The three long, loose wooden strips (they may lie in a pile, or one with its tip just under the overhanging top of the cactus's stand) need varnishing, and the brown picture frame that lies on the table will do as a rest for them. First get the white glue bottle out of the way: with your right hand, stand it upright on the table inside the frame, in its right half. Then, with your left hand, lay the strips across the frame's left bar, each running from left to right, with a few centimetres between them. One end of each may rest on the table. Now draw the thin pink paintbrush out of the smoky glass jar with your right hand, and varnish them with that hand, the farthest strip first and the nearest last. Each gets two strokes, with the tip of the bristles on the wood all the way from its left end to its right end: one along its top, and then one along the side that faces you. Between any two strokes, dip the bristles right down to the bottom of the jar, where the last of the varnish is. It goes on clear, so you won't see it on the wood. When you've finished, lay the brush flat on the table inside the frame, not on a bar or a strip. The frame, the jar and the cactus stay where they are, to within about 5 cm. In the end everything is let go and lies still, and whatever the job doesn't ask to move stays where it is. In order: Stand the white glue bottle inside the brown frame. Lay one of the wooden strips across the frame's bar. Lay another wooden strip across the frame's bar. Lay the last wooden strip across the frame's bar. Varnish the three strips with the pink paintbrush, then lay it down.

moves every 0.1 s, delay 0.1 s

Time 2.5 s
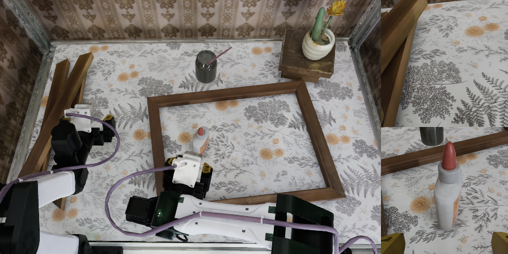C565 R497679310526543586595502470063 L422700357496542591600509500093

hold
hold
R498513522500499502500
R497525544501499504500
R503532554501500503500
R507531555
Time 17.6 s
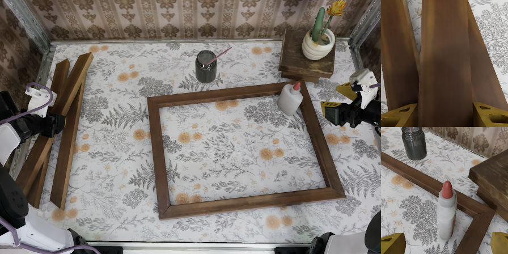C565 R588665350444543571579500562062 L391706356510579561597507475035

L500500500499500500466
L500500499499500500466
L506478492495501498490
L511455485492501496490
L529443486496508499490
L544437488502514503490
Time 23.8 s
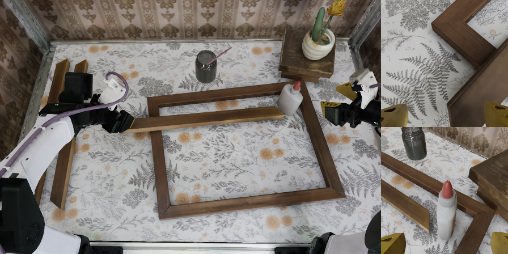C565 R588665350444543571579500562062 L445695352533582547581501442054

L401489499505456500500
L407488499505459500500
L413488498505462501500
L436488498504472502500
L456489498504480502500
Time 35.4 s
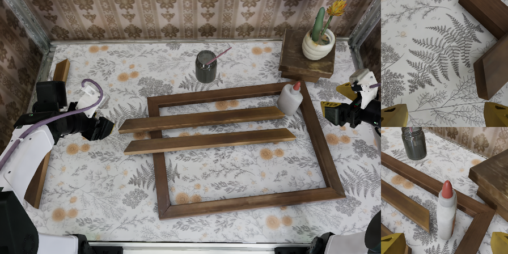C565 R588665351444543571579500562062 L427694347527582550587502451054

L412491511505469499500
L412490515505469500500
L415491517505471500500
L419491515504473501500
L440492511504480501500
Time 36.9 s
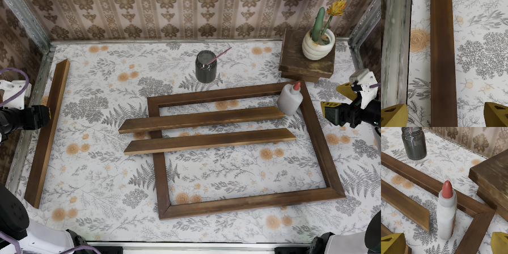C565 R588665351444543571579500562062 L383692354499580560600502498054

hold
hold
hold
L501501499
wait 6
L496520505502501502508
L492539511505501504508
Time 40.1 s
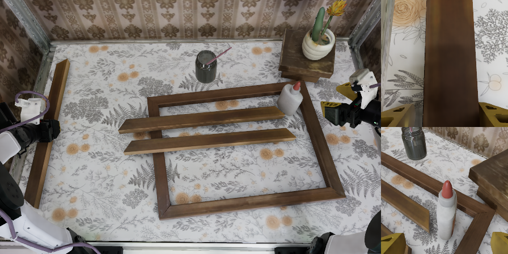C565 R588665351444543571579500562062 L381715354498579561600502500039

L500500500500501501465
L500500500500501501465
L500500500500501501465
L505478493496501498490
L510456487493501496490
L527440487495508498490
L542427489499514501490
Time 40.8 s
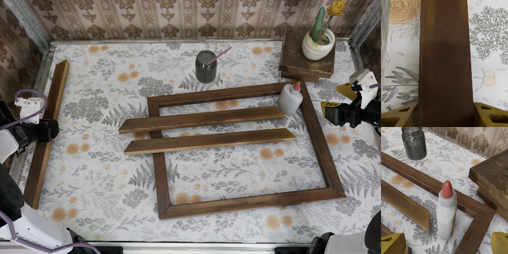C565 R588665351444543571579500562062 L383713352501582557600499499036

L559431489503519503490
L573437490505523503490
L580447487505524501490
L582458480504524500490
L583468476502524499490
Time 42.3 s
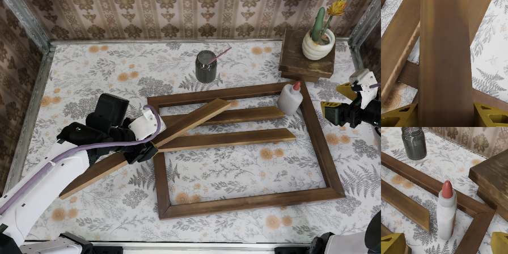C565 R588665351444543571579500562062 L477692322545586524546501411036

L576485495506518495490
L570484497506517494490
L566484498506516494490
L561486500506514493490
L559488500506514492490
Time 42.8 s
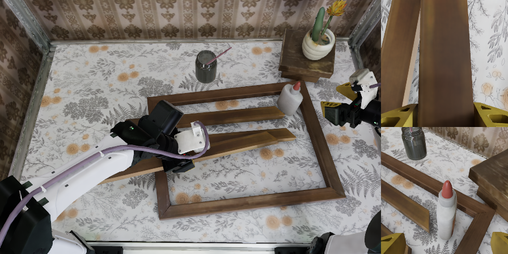C565 R588665351444543571579500562062 L501697315548587510522499402036

L553495503507511491490
L548500507508509489490
L537506508507506489490
L528511508507504490490
L519513504504502492490
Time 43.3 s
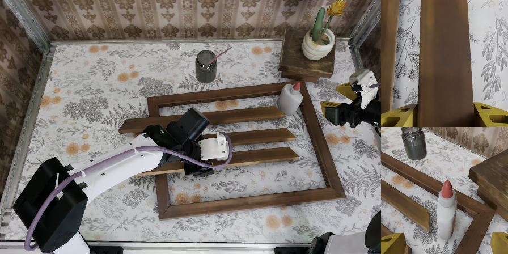C565 R588665351444543571579500562062 L512705314551586507512502401036

L513515500502502494490
L511507499501501495490
L509502498500501496490
L507501497500501497490
L507500497499501497490
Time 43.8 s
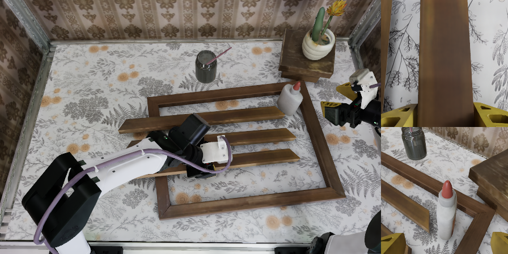C565 R588665351444543571579500562062 L513711315553585508511503401035

L507500496499501497490
L507500496
L507500496
L507500496
L506500496
L505500496
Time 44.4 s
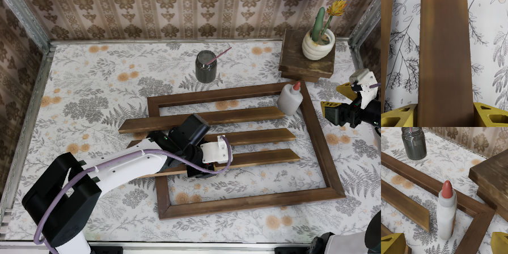C565 R588665351444543571579500562062 L514711315553584509511503401035

L504500496
L503500496
L503500496
L503500496
L502500497
L501500497
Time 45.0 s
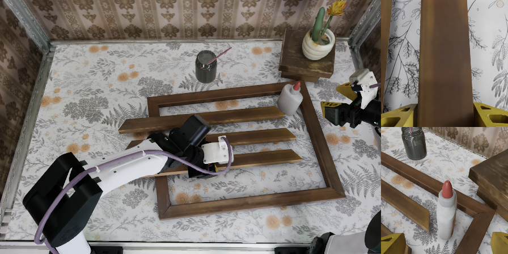C565 R588665351444543571579500562062 L515711315555583508510503401035

L500500498
hold
hold
L500500499499500500520
L500500499499500501520
L499500499500500501518
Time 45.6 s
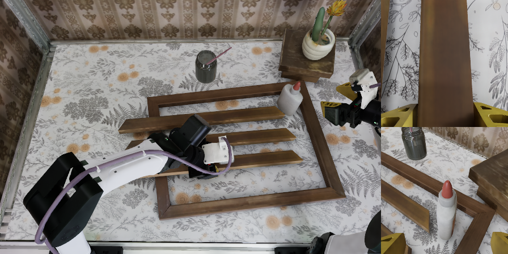C565 R588665351444543571579500562062 L516711313556583506509502400045

L496499504502498502500
L494498507503498502500
L494498507503498502500
L484475502496494505500
L474452496489490509500
L462441506482479506539
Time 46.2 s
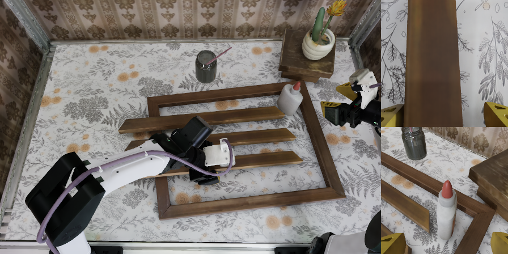C565 R588665351444543571579500562062 L515711311554584503509497400054

L453437517478468502539
L439456520472460501520
L433475515466456502500
L433483508463456501500
L437480504463455499500
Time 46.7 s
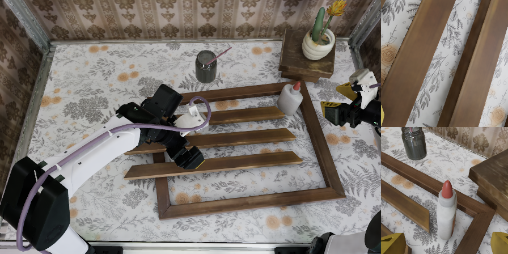C565 R588665351444543571579500562062 L496695322549587502552472419093

L442475501464455496500
L445474498465455495500
L447474494466455493500
L449474491466455493500
L452474489466455491500
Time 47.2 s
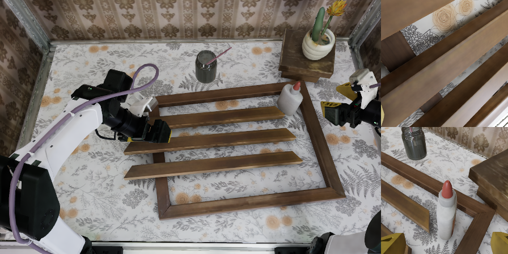C565 R588665351444543571579500562062 L473692328552585495583448481093

L454475486466455490500
L457477484466455489500
L459478482465455488500
L463480479464456486500
L465483476463456485500
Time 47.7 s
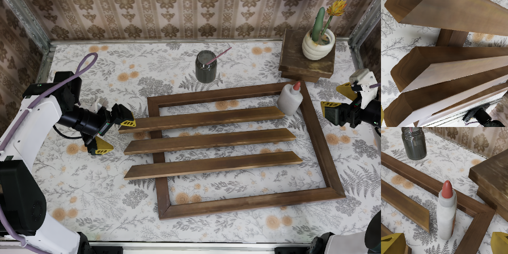C565 R588665351444543571579500562062 L452687331563578499568446550093

L468485473462456483500
L470485472462456481500
L473486474465459481500
L477486476468462482500
L486487480477474486500
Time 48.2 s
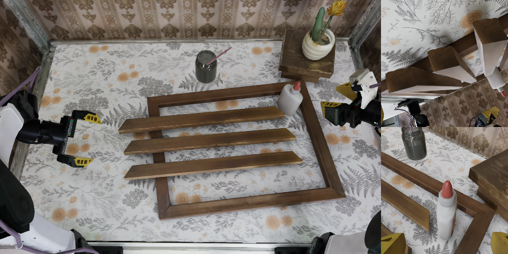C565 R588665351444543571579500562062 L432685329574567511512471595093

L493488482484483489500
L502488485490492492500
L506489486493495493500
L508489487494497494500
L508490487495498494500
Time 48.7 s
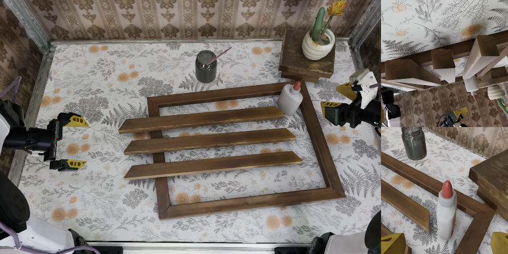C565 R588665351444543571579500562062 L429685328575564515498480598093

L507489488495498495500
L507489488495498495500
L506490489496499496500
L505492491497499497500
L503496494497500498500
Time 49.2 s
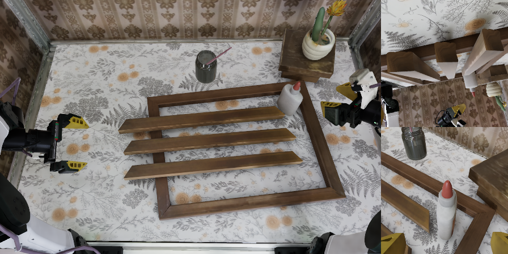C565 R588665351444543571579500562062 L430683326577563514496482598093

L502499496
L500500499
hold
hold
L499501502
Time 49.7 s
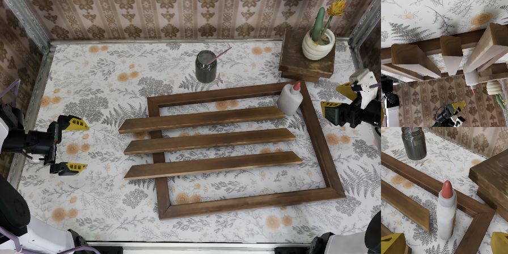C565 R588665351444543571579500562062 L431682325578561513495485599093

L499501502
L499501502
L499501502
L499501502
L499501501
L499501501
R475492522500508505500 L499501501
R450484543500516510500 L499501501
R428483550501517512500 L499501501
R427477549504519513500 L499501501
R438478546506521512500
R441484545506521512500
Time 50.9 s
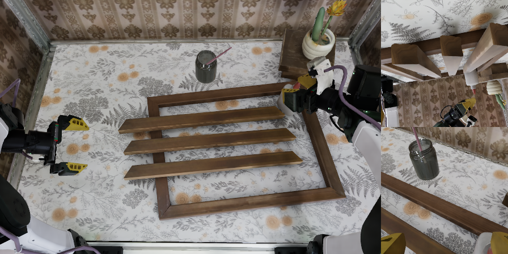C565 R562666362445542572582512556062 L431682325578561513495485599093

R443495542504517511500
R445506539501514510500
R457504534502512508500
R464492532505510506500
R475481528508508505500
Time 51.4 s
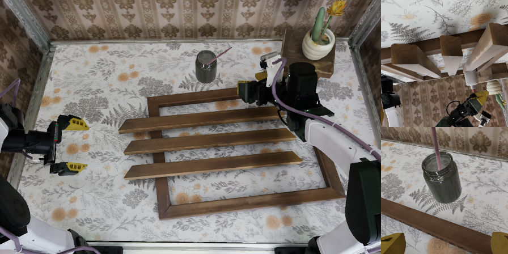C565 R536674371448543574586523546062 L431682325578562513495485599093

R481479524509506504500
R489481519508505503500
R493484515507504503500
R496484514507504502500
R497483513508503502500
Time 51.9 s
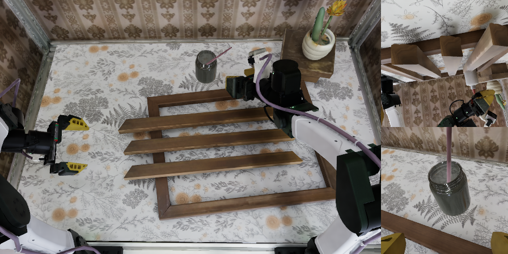C565 R530674375449541576586525544062 L431682325578561513495485599093

R497482512508503502500
R497482512508503502500
R497483511507503502500
R498485510506502501500
R499489507505501501500
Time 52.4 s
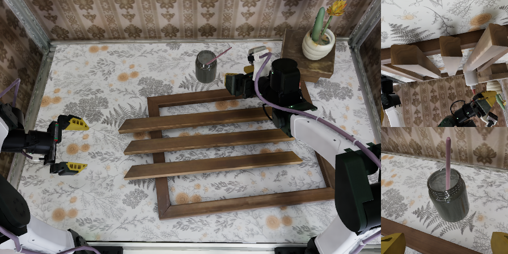C565 R529671377450538578587524544062 L431682325578562513495485599093

R500495504
hold
hold
R500502499
R500502499
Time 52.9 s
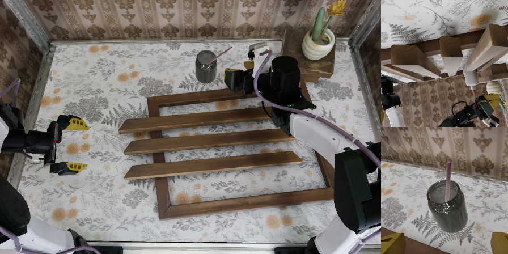C565 R529669378451534580587523544062 L430682325578562513496485599093

R500502499
R500502499
R500502499
R500502499
R500502499
R500502499
R492505515498501499472
R482507531498501499472
R477508538498501499485
R477510534497501499500
R484508525497501499500
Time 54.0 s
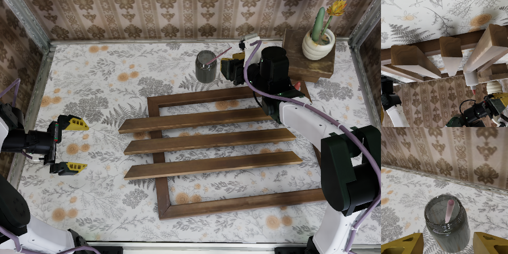C565 R523670388450533580587522545035 L430682325578562513496485599093

R487506521497501499500
R492505514497501499500
R495504509
R498505503497501499500
R500506501497501499500
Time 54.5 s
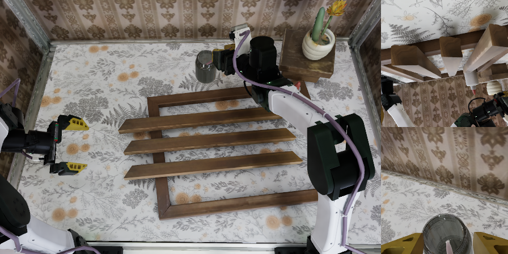C565 R518670396450532580587522545035 L430682325578562513496485599093

R500507500497501499500
R500506500497501499500
R500507499497500499500
R500507499497500499500
R500506499
R499504500
hold
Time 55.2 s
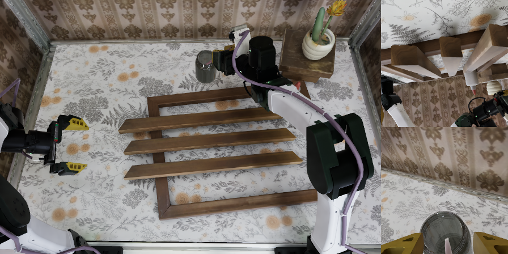C565 R518671396451534580587522544035 L430682325578562513496485599093

hold
hold
hold
hold
R501499500500500500466
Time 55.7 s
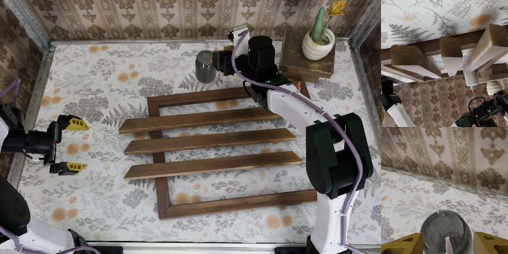C565 R518672396451535580587522544035 L430682325578562513496485599093

R501499500500500500466
R501499500500500500486
hold
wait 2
R504487494499502496498
R506475488498504492498
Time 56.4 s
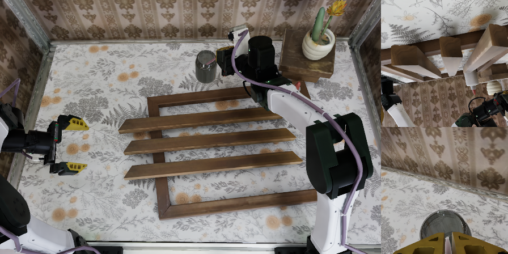C565 R518672396451535580587522544003 L430682325578562513496485599093

R507460483498505489498
R509446477500505486498
R508431475503505486498
R508424475506505486498
R502427473505505489498
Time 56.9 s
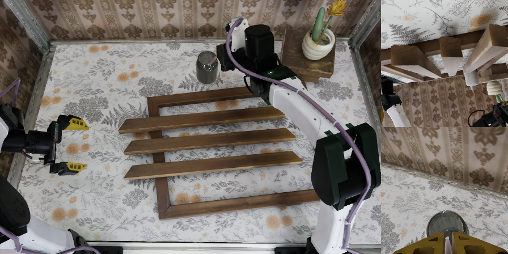C565 R518660392460543581591514538003 L430682325578562513496485599093

R496435471502505492498
R483450468498505500498
R472462466496505508498
R464479463492504514498
R459488462490504517498
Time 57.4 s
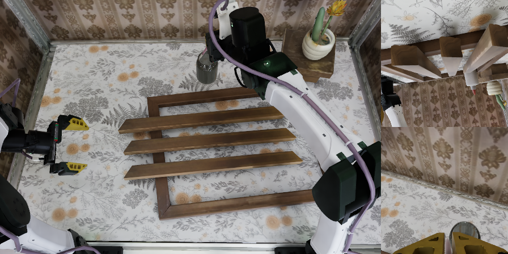C565 R509642383463545582593512535003 L430682325578562513496485599093

R458490464489505519498
R457491465489505519498
R456494466489505520498
R455498468489505520498
R454504470488505520498
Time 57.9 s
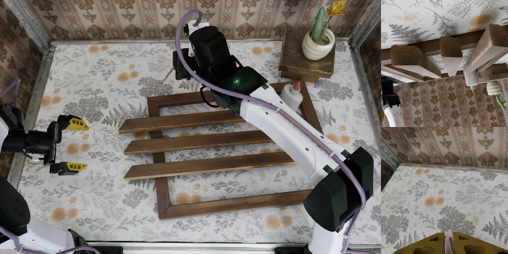C565 R488644369455549574588536530003 L430682325578562513496485599093

R452510472488505519498
R454515476489504517498
R456517479490504516498
R465514482492503512498
R474512485494502509498
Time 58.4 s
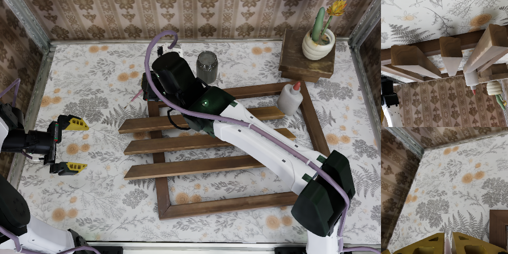C565 R469650355447552566581555521003 L430682325578562513496485599093

R487511490496500504498
R496511495498499501498
R504511500499499499498
R508513502499499498498
R509513502
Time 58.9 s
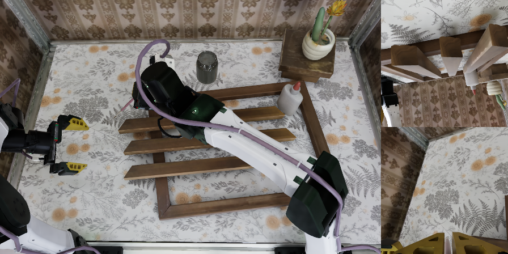C565 R465653352445554564579559518003 L430682325578562513496485599093

R508511501
R507507502
R507503502500499499498
R506501502
R505501502
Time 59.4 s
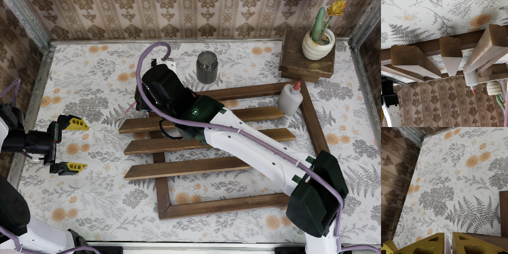C565 R466656352446556563580558517003 L430682325578562513496485599093

R505501502
R505501501
R503500499
R501497498
R500493499
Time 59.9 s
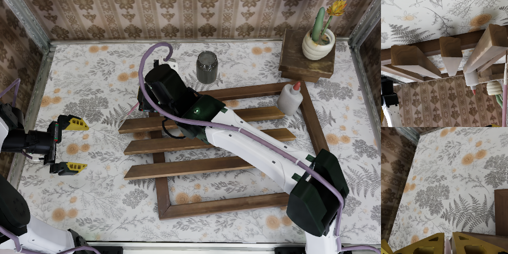C565 R467659352447558562581557517003 L430682325578562513496485599093

R500491500
R500491500
R500491500
R500491500
R500492500
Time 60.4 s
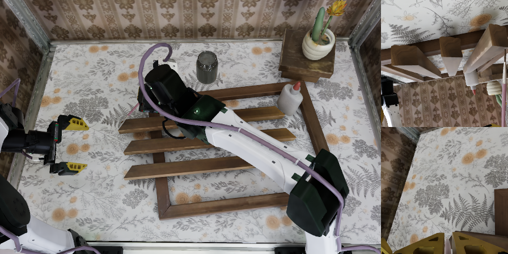C565 R467659352446558562581556518003 L430682325578562513496485599093

R500493500
R500496500
hold
hold
hold
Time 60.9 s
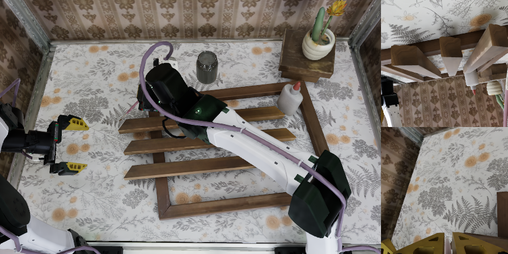C565 R467656352446556562580557518003 L430682325578562513496485599093

hold
R502506499499500499498
R503512499498500498498
R506515499497500497498
R508515500497501497497
R513512501497501496498
R517510501498501496497
R524510501498501495498
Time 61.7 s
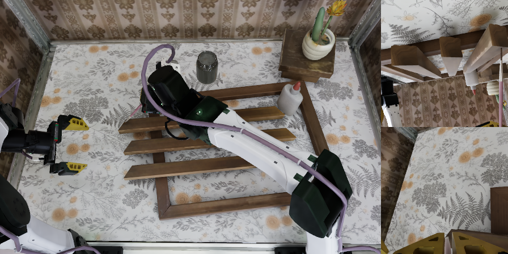C565 R470660352447559561581556517003 L430682325578562513496485599093

R529511502497501493497
R535511503497501492497
R538512502497501491498
R542514500496501490498
R543514499495501490498
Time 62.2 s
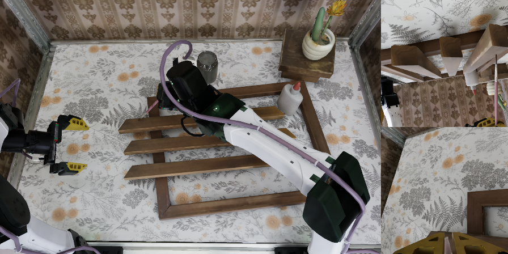C565 R481660355452560564584552514003 L430682325578562513496485599093

R543514499495501489497
R544515498495500489497
R543515497495500489497
R543515497495500489497
R543515497494500490497
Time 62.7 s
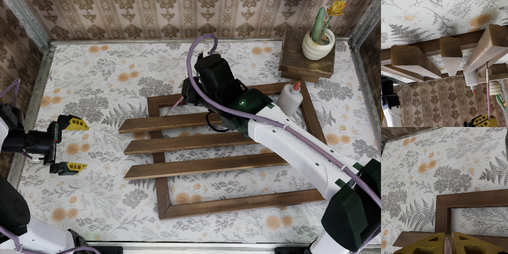C565 R497660357459564565588546511003 L430682325578562513496485599093

R543516497494499490497
R543516496494499490498
R542516495495499490497
R541515495495499490497
R540515495495498490498
